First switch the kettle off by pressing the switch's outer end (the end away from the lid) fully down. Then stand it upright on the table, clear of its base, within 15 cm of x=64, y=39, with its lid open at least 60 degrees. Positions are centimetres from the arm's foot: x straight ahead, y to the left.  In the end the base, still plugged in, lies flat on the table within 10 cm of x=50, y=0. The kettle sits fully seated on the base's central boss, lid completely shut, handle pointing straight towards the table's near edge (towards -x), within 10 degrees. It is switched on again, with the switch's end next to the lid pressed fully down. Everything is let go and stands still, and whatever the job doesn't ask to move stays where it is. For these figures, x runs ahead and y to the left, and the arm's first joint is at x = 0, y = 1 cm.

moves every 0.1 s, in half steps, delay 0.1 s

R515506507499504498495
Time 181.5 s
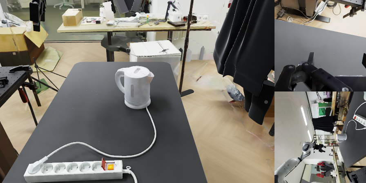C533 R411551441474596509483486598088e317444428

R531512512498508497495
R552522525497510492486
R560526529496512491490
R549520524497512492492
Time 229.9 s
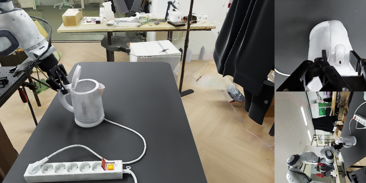C533 R427610433536593501499500600047e359458431

R499422498499500516487
R520436498498500518473
R525444497501500519482
R530452501501498519467
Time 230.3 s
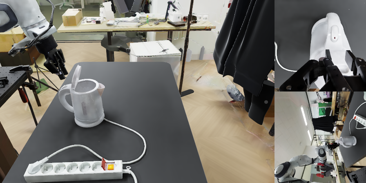C533 R430595432525597500499500600024e342449428

R534452503500498517476
R547482501498500511486
R559512500499500506495
R546528499
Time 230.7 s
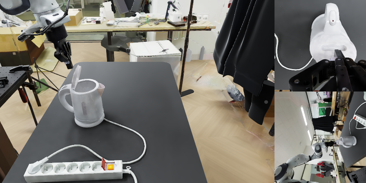C533 R439590433517599500498500600000e342449428

R546532499
R548530498
R543532499
R538540498
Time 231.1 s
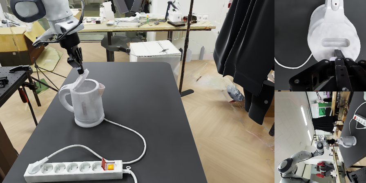C533 R449597433517599501498500600000e353454427

R533538498
R530540498
R525538497
R510522497
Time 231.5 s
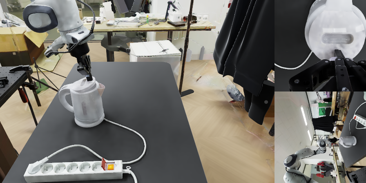C533 R455604433517599501498500600000e362459427

R504514499
R502512499
R500514497
R500514497
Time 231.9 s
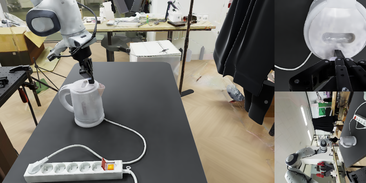C533 R456607433517599501498500600000e365461427

R500512497
R500510497
R499508498
R499510498
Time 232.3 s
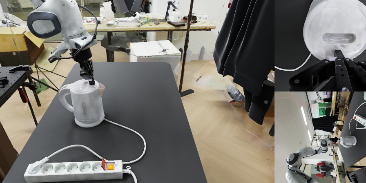C533 R456608433517599501498500600000e364461427

R498512497
R492494499
R484478499
R456472497
R432476497
R437492498
R443498499
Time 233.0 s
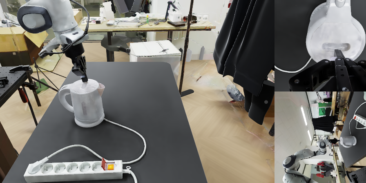C533 R446603433517599500498500600000e358456427

R437502498
R424502497
R426502499
R430506498
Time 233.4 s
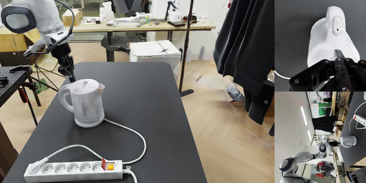C533 R433603433517599500498500600000e352453427

R456516500
R480522499
R499520498
R500514497
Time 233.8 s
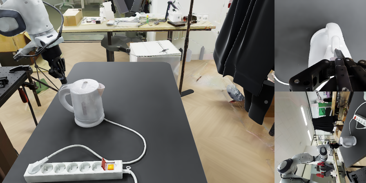C533 R427607433517599500498500600000e350452428

R499508498
R500510500
R500512500
R499512498
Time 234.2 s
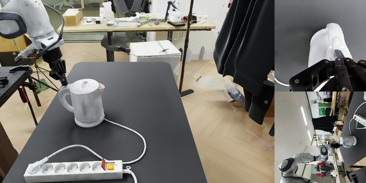C533 R427608433517599500498500600000e352453428

R496510498
R497508500
R497510500
R497510500
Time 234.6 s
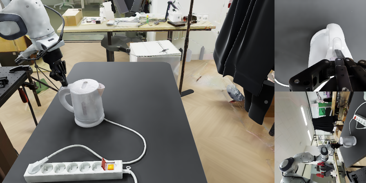C533 R427609433517599500498500600000e353454428

R497496500
R494480499
R487456499500500500521
R479440498500500500521
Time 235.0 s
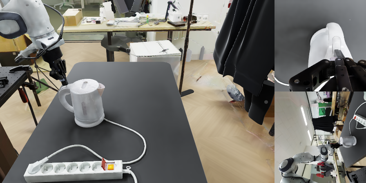C533 R427605433518598500498500600002e348452428

R472440498500500500540
R473444500500500503536
R473444500500500503540
R474442499501500502540
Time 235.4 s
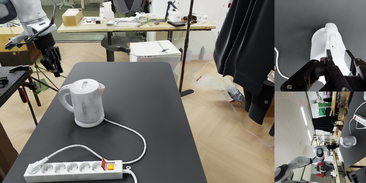C533 R422592433517598500499500600039e333446429

R477456499500500500540
R481468501500500500539
R490488500498500501530
R494498499500500503521
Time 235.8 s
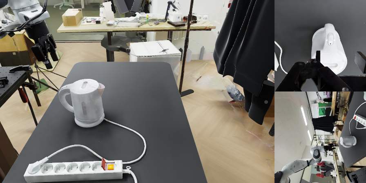C533 R419584433518598500499500600076e322444429

R496504498501500502511
hold
hold
hold
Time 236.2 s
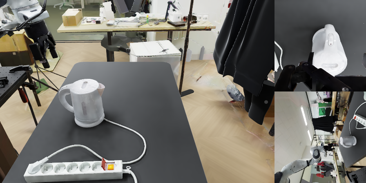C533 R419585432517599501499500600087e322444429

hold
hold
hold
hold
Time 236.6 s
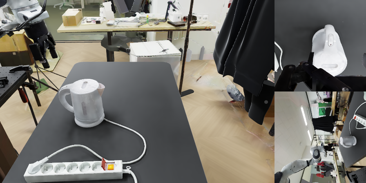C533 R419585432517599501499500600087e322444429

hold
hold
hold
hold
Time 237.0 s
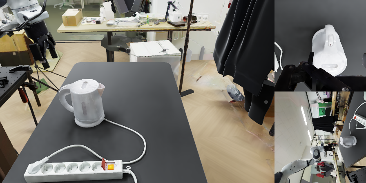C533 R419585432517599501499500600087e322444429

hold
hold
hold
hold
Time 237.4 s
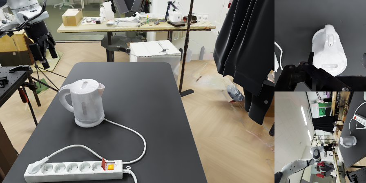C533 R419585432517599501499500600087e322444429

hold
hold
hold
hold
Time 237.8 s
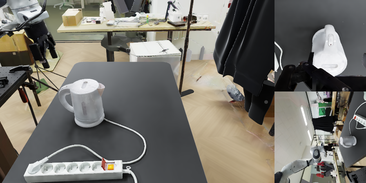C533 R419585432517599501499500600087e322444429

done
